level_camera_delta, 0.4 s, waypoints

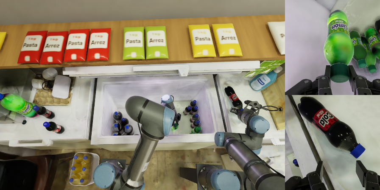R 592 1031 315, 20 85 49, 91 2 -41, 55. L 234 1320 290, 31 86 -41, 81 -1 58, 31. Camera 1634, -3 92 39, 100 3 0

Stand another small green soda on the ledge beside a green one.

R542504487520447494501 L578558507496499498489
